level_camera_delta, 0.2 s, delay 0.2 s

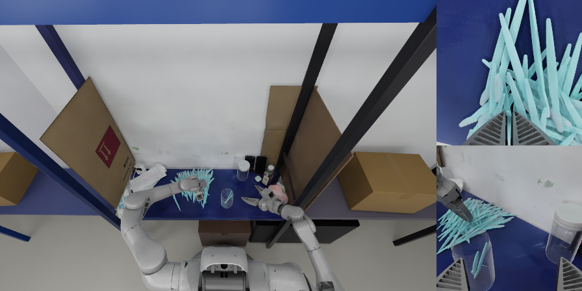R 183 1141 553, -56 53 64, 75 0 66, 107. L -130 1301 684, 6 90 44, -98 14 -16, 5. Camera 1358, -1 77 63, 100 1 0

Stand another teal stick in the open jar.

R500500500500500500502 L500472499500500500497
